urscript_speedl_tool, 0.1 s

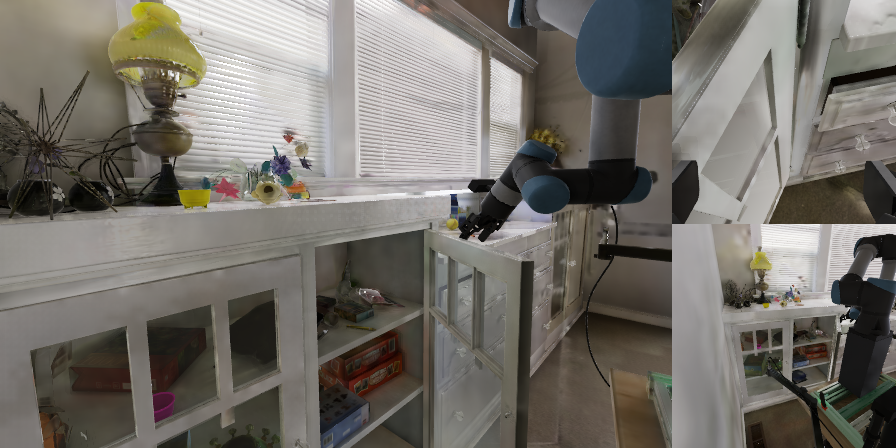R 382 155 916, -31 80 52, 86 0 51, 85. Camera 421, 0 11 99, 100 2 0

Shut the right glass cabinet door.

speedl(in_tool([0.007, -0.058, 0.012, -0.07, 0.14, 0.11]), a=5)
rq_move(0)
